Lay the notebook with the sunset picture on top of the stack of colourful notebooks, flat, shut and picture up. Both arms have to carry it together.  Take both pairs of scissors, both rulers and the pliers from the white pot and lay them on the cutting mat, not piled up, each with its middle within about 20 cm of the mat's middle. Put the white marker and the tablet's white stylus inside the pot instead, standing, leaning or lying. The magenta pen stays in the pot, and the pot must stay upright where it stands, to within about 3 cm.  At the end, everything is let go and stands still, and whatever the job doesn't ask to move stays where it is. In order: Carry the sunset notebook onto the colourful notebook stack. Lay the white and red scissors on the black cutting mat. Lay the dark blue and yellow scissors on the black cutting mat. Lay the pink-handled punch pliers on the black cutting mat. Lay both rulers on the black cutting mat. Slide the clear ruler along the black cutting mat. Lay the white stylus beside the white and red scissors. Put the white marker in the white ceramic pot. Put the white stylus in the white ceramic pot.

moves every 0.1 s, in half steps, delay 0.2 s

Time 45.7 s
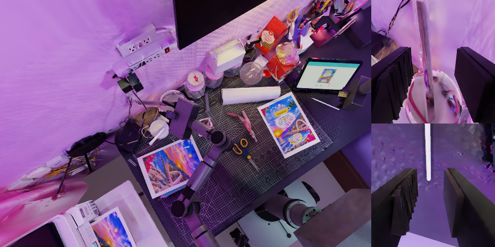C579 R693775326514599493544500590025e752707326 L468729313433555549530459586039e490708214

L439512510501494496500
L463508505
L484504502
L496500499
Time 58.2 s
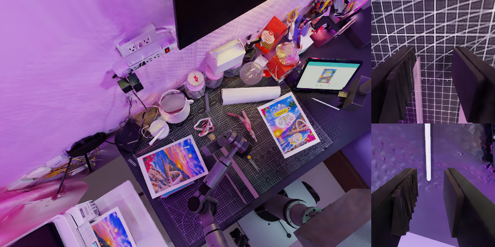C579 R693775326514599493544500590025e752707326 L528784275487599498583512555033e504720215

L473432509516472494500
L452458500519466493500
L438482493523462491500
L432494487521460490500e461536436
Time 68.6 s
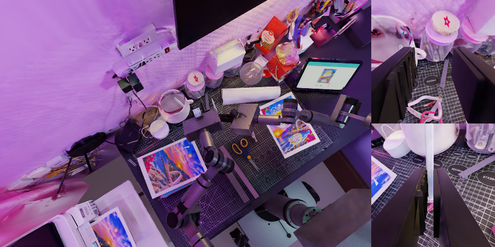C579 R534757306421559518543532584005e661737297 L512731312497568573594476526033e486717203

L560502496498522489500
L535502497499512494500
L516502498499506497500
hold
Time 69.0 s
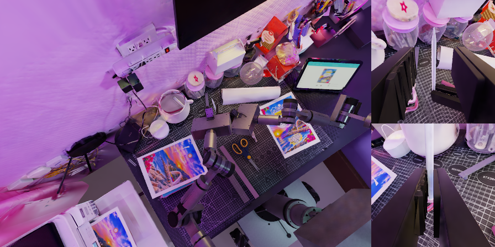C579 R534757306421559518543532584005e661737297 L525730311515568571595470509033e487717204

hold
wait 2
L497506508
L493512514
L494524527
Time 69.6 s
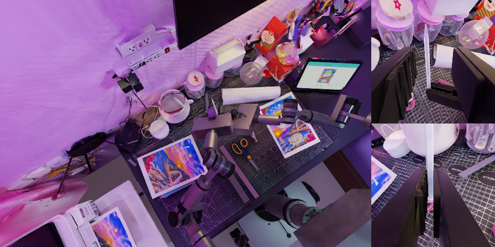C579 R534757306421559518543532584005e661737297 L525730312516568571595469508033e487717204

L495534537
L501532532
L506528528
L504518519
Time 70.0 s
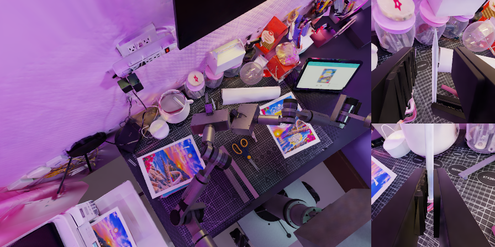C579 R534757306421559518543532584005e661737297 L524735317516568571595468509033e489718205

L502512511
L502506504500500500495
L500500500500500500495
L500500500500500500491
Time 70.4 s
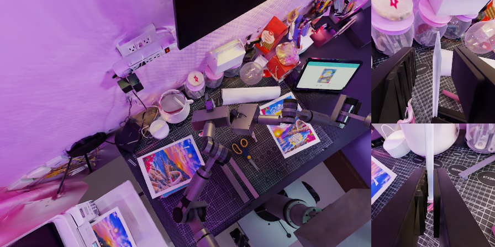C579 R534757306421559518543532584005e661737297 L525739321516568571594468509031e491719207

L500500500500500500491
L500500500500500500491
L500500500500500500491
L500500500500500500492
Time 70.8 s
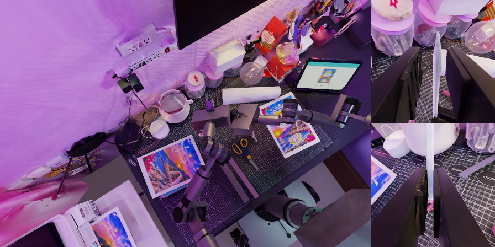C579 R534757306421559518543532584005e661737297 L525739321516568571595468509019e491719207

L500500500500500500493
L500500500500500500495
L500500500500500500495
L500500500500500500495
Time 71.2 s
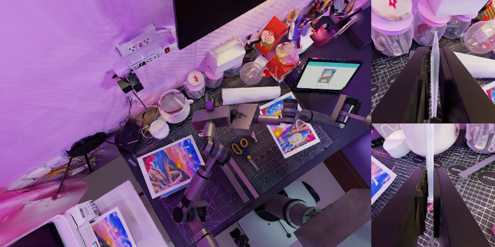C579 R534757306421559518543532584005e661737297 L526739321516568571594468508006e491719207

hold
hold
hold
L500500500500500500505
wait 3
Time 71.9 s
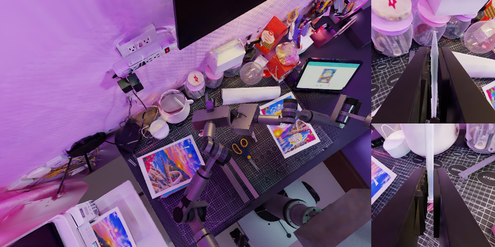C579 R534757306421559518543532584005e661737297 L526739321517568571595469508005e491719207

R500500500500500500525
R500500500500500500525
R500500500500500500506
hold
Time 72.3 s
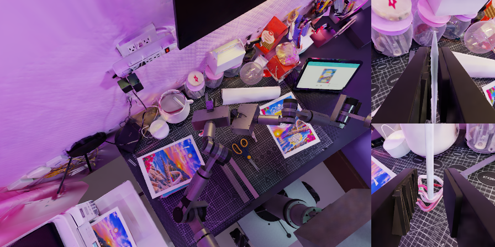C579 R534757306421559518543532584030e661737297 L526739321516568571595469508005e491719207

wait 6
R514488497 L495500504
R529478493 L487500508
R548464488 L471498515
R564450487 L458496520
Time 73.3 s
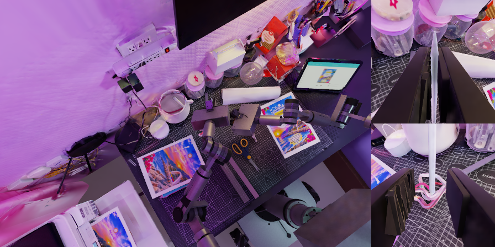C579 R536756305422559518543532584030e662737297 L525739322516568571595469508005e491718207

R547460490 L436480518503486509500
R529478495e513512487 L416466515505474518500
R514490497e504508483 L409456512507470522500
L401452512506466523500
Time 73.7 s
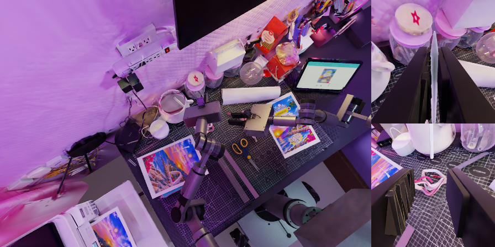C579 R547748304421559518543531584030e667740298 L513737326508568573595473515005e490715208

L401452512506464523500
L402450510508464524500e510486521
L420480510507472519500e513500513
L436510511505478515500
